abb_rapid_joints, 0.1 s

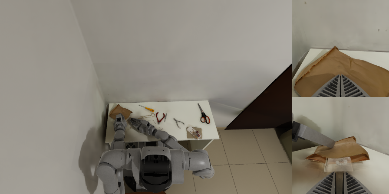R joints -88 -28 -45 -104 14 -6 11, 437 173 17, 53 81 -27, 84 -55 0, 12. L joints 120 -3 0 -143 -2 48 9, 472 273 47, 84 14 -53, 16 -99 0, 0. Camera -190 46 1340, 55 1 -83, 3 -100 1
T_ROB_R: MoveAbsJ [-87.7,-28.1,-44.7,-103.5,14.3,-6.5,10.5], vmax, fine, tool0;
T_ROB_R: g_MoveTo 12.2;
T_ROB_L: MoveAbsJ [120.0,-3.5,-0.5,-142.5,-1.9,48.3,8.7], vmax, fine, tool0;
T_ROB_L: g_MoveTo 0.0;

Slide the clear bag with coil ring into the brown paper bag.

T_ROB_R: MoveAbsJ [-87.6,-27.2,-44.9,-101.2,14.1,-3.2,10.9], vmax, fine, tool0;
T_ROB_R: g_MoveTo 0.0;
